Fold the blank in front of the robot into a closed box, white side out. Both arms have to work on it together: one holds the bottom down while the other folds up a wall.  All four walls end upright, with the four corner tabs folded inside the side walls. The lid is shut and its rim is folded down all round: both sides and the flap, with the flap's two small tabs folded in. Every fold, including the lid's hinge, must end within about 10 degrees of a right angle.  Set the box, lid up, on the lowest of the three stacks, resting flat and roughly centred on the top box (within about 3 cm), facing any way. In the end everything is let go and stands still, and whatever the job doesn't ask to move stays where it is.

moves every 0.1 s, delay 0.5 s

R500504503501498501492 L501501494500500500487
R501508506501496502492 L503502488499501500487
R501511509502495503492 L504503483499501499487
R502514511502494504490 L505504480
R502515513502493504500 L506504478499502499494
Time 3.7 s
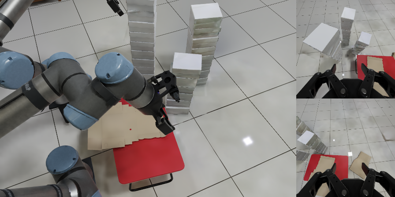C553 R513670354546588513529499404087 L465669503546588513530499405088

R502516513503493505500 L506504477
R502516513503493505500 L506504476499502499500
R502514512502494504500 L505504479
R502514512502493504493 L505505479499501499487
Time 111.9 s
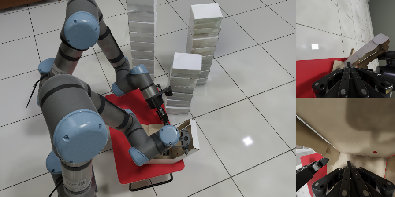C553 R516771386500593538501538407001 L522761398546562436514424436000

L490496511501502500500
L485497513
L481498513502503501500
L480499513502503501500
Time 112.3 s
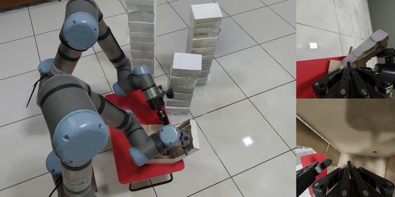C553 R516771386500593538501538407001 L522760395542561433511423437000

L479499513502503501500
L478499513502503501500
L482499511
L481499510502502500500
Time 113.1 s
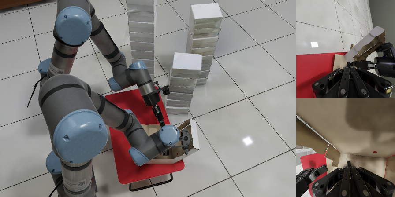C553 R516771386500593538501538407001 L515759401539563433509425435000

L477501510502503501500
L477501511502503501500
L481500509
L481501509
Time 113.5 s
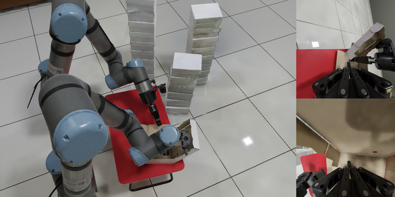C553 R516771386500593538501538407001 L510759403537564433508426433000

L480502508501502500500
L479503508502502500500
L478503508502503501500
L477503509502503501500
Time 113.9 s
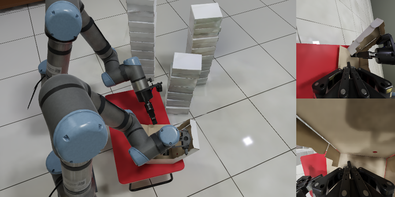C553 R516771385500593538501538407001 L505759405535566433506427432000

L477504509502503501500
L478504509502503501500
L480503507502503500500
L482504506
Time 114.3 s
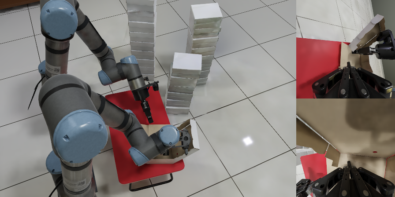C553 R516771385500593538501538407001 L500760407534566433506428431000

L483504505
L485505505501502501500
L486506505
L487506504
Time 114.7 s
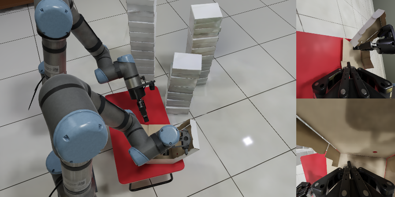C553 R516771385500593538501538407001 L495760409531568433504429430000

L488505504501502501500
L489505503
L490504503
L491504503
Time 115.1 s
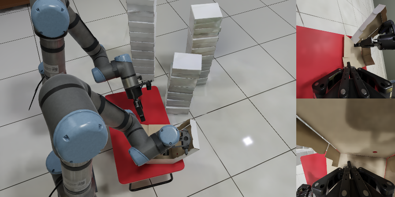C553 R516771385500593538501538407001 L491761410530568434503430429000

L492503502501501500500
L493503502
L494503502
L494503502
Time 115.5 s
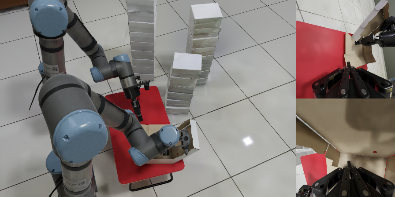C553 R516771385500593538501538407001 L487762411529569434503430429000

L495502502
L495502502501501500500
L495502502
L496502501
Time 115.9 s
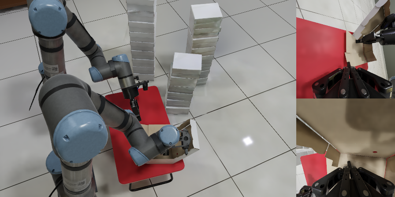C553 R516771385500593538501538407001 L485763412528569434502430428000

L496502501
L496502501
L496502501
L496502502
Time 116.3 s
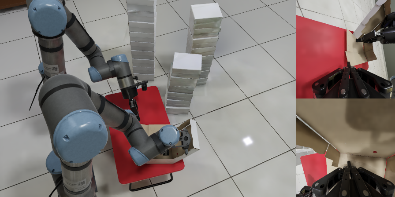C553 R516771385500593538501538407001 L484764412528570434502431428000

L496502502
L496502502501501500500
L496502501
L497501501
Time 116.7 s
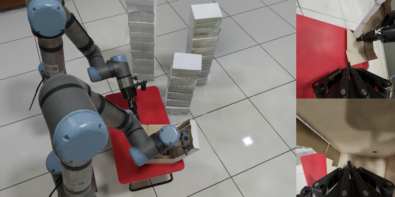C553 R516771385500593538501538407001 L483764412528570434501431428000

L498501501
hold
hold
hold
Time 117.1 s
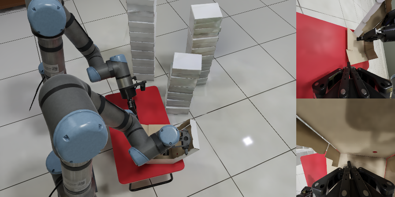C553 R516771385500593538501538407001 L482765412527570434501431427000

R499501499 L499505501
R499502499 L498510501
L497514501
L496518501
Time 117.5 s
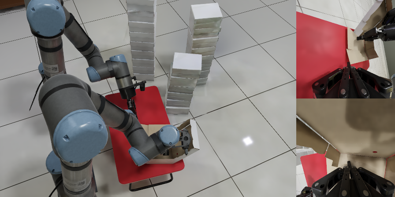C553 R516771385500593538501538407001 L482765413527570434501432427000

L497514494
L498510488
L499506484
L501498485
L503491489
L505486493
